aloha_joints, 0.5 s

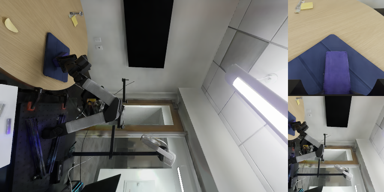R joints 0 107 51 11 34 30, 417 -79 28, 58 -57 -58, -70 -71 -2, 40. Camera 151 629 532, 7 -100 3, 1 3 100
[-0.005, 1.864, 0.891, 0.189, 0.595, 0.531, 0.53]

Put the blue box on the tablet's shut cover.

[-0.031, 1.898, 0.943, 0.010, 0.512, 0.574, 0.39]
